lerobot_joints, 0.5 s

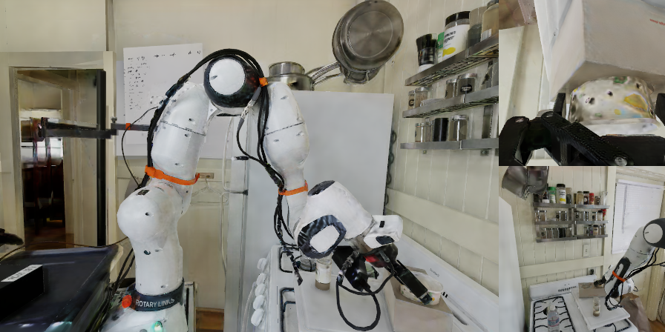R joints -14 15 -1 -145 -2 206 1, 606 -156 130, 70 -18 -69, 25 97 0, 86. Camera 76 -618 456, 22 97 -8, 97 -22 5
{"j1.pos": -14.0, "j2.pos": 15.1, "j3.pos": -0.9, "j4.pos": -144.8, "j5.pos": -2.2, "j6.pos": 206.0, "j7.pos": 1.3, "grip.pos": 100}

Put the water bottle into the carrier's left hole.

{"j1.pos": -15.5, "j2.pos": -9.7, "j3.pos": 5.2, "j4.pos": -151.1, "j5.pos": -4.8, "j6.pos": 176.2, "j7.pos": 5.3, "grip.pos": 100}
